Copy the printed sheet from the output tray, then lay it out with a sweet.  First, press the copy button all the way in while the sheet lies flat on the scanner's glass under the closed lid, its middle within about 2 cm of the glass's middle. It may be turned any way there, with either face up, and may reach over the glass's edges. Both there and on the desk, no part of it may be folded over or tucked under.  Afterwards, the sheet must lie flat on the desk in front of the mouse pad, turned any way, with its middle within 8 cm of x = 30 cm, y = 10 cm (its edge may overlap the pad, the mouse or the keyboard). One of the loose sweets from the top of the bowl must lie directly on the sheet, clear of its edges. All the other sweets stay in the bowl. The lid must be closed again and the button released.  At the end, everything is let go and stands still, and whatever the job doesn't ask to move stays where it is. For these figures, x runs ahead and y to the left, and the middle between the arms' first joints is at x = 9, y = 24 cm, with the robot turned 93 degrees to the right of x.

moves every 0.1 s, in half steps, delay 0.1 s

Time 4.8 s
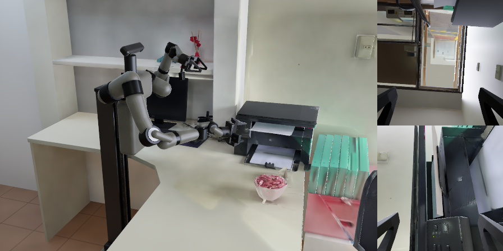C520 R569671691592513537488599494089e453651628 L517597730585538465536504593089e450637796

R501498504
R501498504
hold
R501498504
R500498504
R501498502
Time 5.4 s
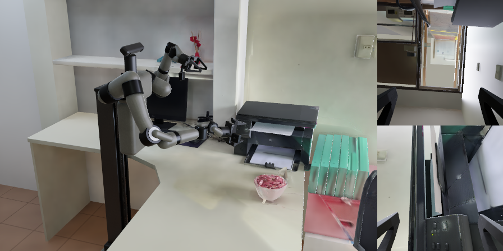C520 R568671692592514537487599494089e454650628 L517597730585538465536504593089e450637796

hold
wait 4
R504500500500500500460 L525512510488498507460
R510500503500500500460 L550524520473496514460
R508498504500500500471 L539518520478496510460
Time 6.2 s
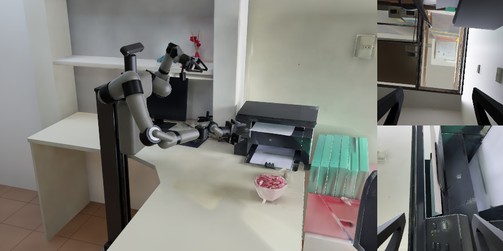C520 R569672693592515537487599494055e454650628 L521600731584540462535514593054e449639795

R507496506500498500491 L534516517479496506463
R508498504 L547524523473496508479
R507500502e500512511 L543524523479494508493
R508498504e499514513 L539522518479496506500
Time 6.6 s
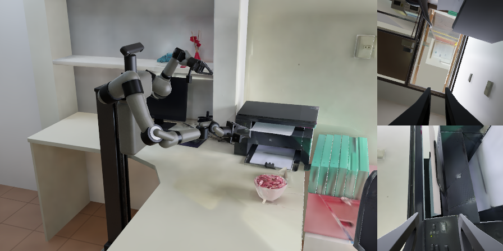C520 R570671694591514539487599494044e456650630 L529605735582539459531530590016e448644793

R508502504 L550528520475494507500e484516497
R503508507 L549530522478494508500e483510500
R505508502 L545536517478496508500
R507504502 L552544515474496510500
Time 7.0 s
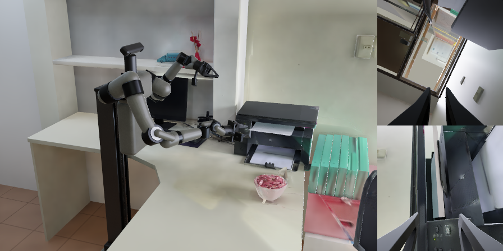C520 R572671695591514539487599494044e456651631 L538609738582535455528544585016e446648792

R507502502 L544540516478494508500
R507500502 L544538514475492507500
R510500503 L548544510470492507500
R509500501 L540542509477494506500e487506500
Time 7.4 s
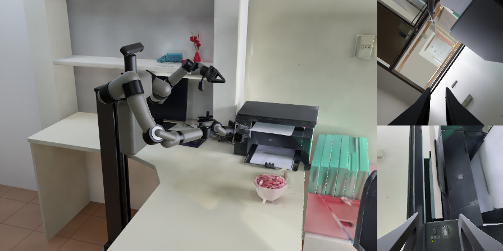C520 R573672695591515538486599494044e457651632 L547616740582532452522559578016e446651791

R509500501 L535540508476494505500e484504504
R511498502 L542552510470492507500
R508496499 L527544505479494508500
R509492501 L521536509479492506500
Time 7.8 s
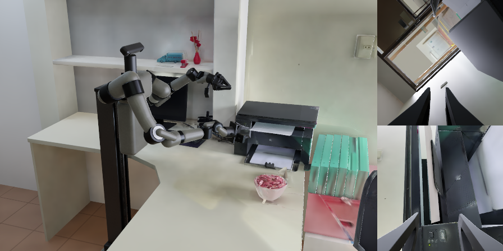C520 R574673696591516538485599494044e458651634 L555627740582527450515574565016e443653790

R513494501 L527542509472490504500
R516494503 L526564507466488506500
R514494503 L519560510465486504500
R514492503e506504515 L512558510465486504500
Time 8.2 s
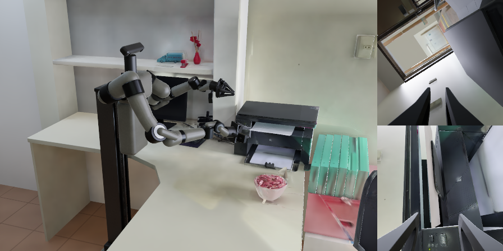C520 R576673697591516538485599494044e460650636 L560636743586518452508587548016e440658787

R514494503e506504515 L507556506465488502500
R512496504 L504554505465486502500
R508508505 L501554504467484502500
R506506504 L498532501481490501500
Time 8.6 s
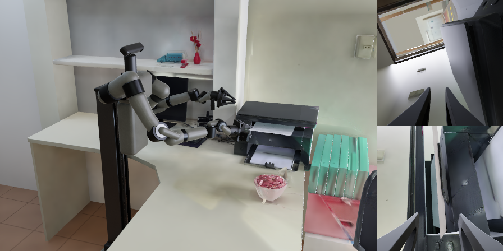C520 R579671697591515538487599494044e461650637 L562645744589510456503596528016e436663783

R506500504 L498528501483490500500e484528468
R507498502 L500526500480490499500e486530463
R506498500 L499530496479490501500
R506498500 L501512502487492499500
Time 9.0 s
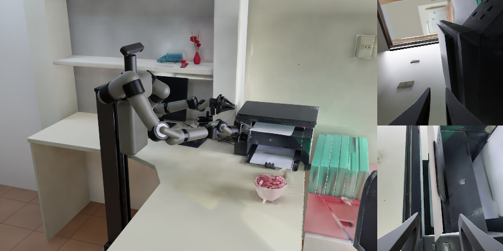C520 R580673698591516538485599494044e462650639 L561653743592506461500599515016e433668777

R506496500 L499510498489494498500
R506496500 L500512494489496500500
R506494500 L500512496489494500500
R506494500 L499510496491494499500e493518470
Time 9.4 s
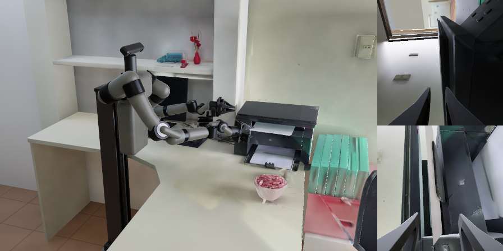C520 R581673698591516538485599494044e463649640 L562656743594502465500600506016e431671773

R506494500 L499512496489496500500e494520466
R506494500 L500510496489496500500
R504496499 L502504495493496498500
R503494497
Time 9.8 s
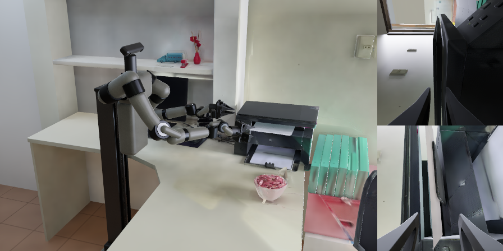C520 R581673698591516538485599494044e463649640 L561659742595501468499600500016e430673769

R503496497
R503496497
hold
hold
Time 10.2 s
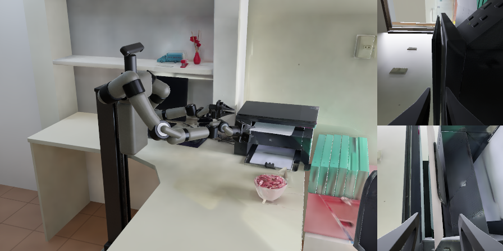C520 R582673698591515538486599494044e463649640 L561659742595500469500600500016e430674769

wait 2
L504496499
L507494497
L511492496
L509496497
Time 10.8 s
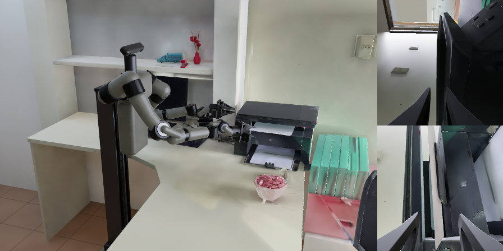C520 R582673698591515538486599494044e463649640 L562657742595498469501600499016e431674769

L511498494
L513504495
L513506495e513506489
L514504497e513506489
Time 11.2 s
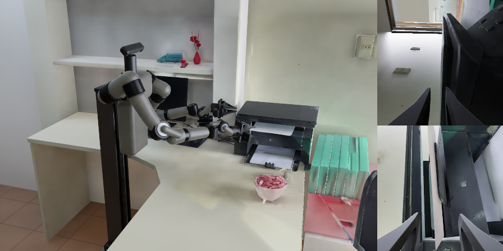C520 R582673698591515538486599494044e463649640 L565656741595498469502600499016e434674768

L513504495
L511506496
L511506496
L511508496
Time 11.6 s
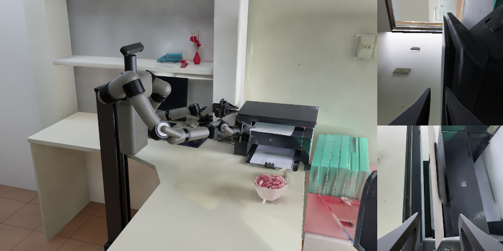C520 R582672698591515538486599494044e463649640 L567656740595498469502600499016e435675767

L500500500500500500500
hold
hold
L498500501
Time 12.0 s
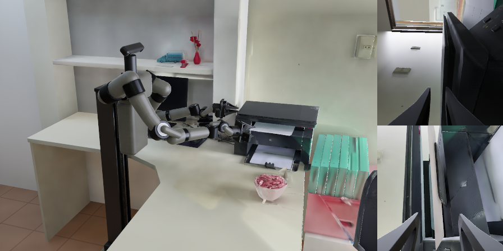C520 R582672698591515538486599494044e463649640 L566655740595497469503600498016e435675767

L496500501
L494502500
L494504500
L496502501
L496502501
L497504503
R500500500500500500460 L497504503501500502484
R500500500500500500460 L496504501501500502484
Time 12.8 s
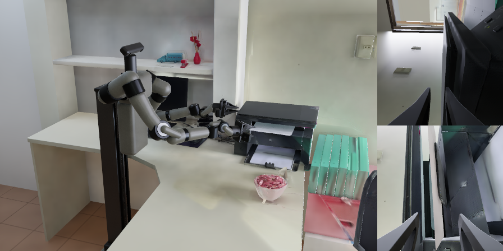C520 R582672698591515538486599494037e463649640 L566655740595497469503600498010e435675767

R500500500500500500470 L497504499
R500500500500500500491
R500500500500500500493
R500500500500500500493
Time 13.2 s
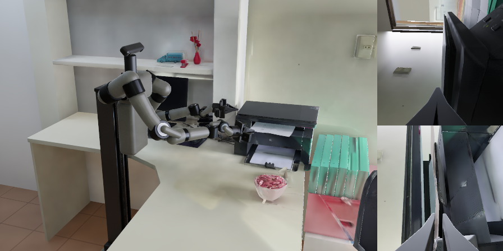C520 R582672698591515538486599494008e463649640 L566655740595497470503600499000e435675767

R500500500500500500493
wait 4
L497504503500500500518
L493508505500500500518
L493508505500500500515
L496504501
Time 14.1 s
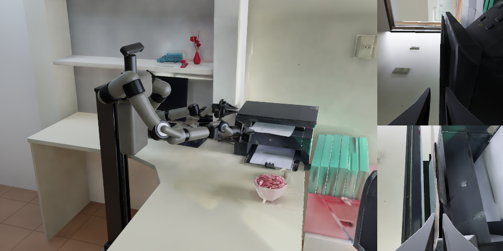C520 R582672698591515538486599494008e463649640 L565657741595499469501600500017e434675767

L500502500
hold
hold
L499496498
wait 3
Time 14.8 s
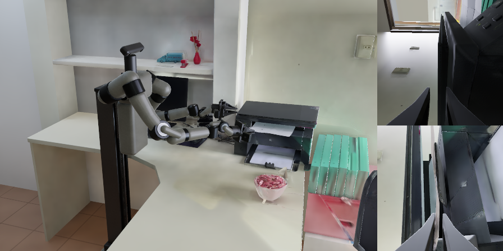C520 R582672698591515538486599494008e463649640 L565657741595498469502600499017e434675767

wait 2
L504500499
L507502497
L511502496
L511502496
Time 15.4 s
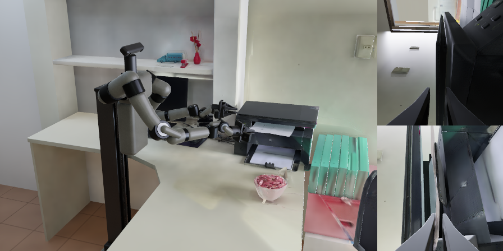C520 R582672698591515538486599494008e463649640 L565658741595498469501600499017e434675767

L511496496
L510498498
L512500498
L512500498
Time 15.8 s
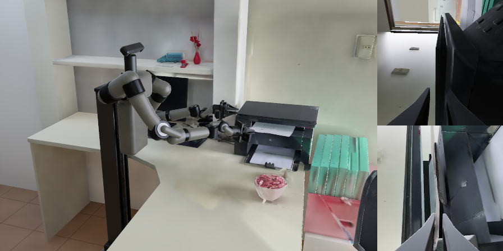C520 R582672698591515538486599494008e463649640 L567658740595498469502600498017e436675767

L510498498
L510500498e508506488
L510500498e510506488
L509500497
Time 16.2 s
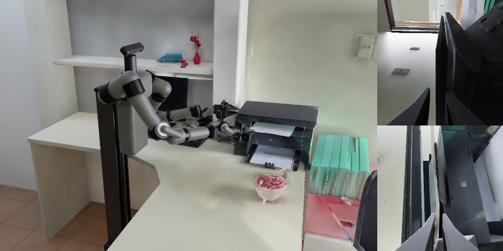C520 R582672698591515538486599494008e463649640 L568657740595497469502600499017e437675766

L507500497
L500500500
hold
hold
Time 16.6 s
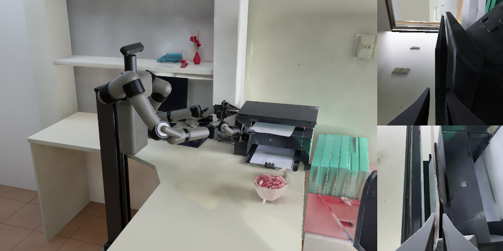C520 R582672698591515538486599494008e463649640 L569657740595497469503600498017e437676765

hold
L502502499500500500483
L502502499500500500483
L500500500500500500490
L500500500500500500490
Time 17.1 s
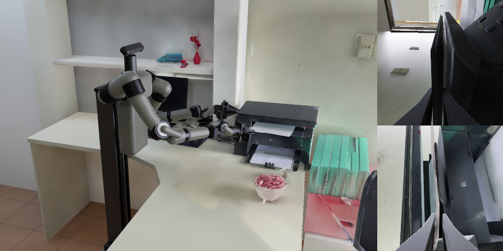C520 R582672698591515538486599494008e463649639 L569658740595498469502600499011e437676765

L500500500500500500490
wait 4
R488498473501500497493 L501488502494500502490
R475498445502500495493 L501478504489500504490
R468502425500502494493 L503470503485500506490
R467512423500502496493 L504468505483500506490
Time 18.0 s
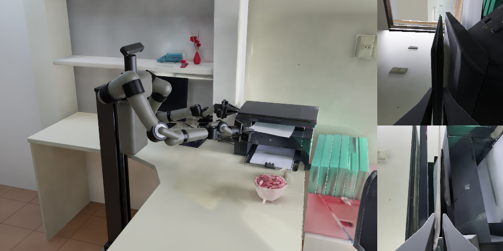C520 R579670690592511538491599494008e459650634 L569655740595499469500600494011e438676764

R463512430502500495493 L504466505483500506490
R467508429 L504468505483500506490
R465506430500500496493 L505470507485500506490
R465504430500500494493e448518464 L505470507485500506490
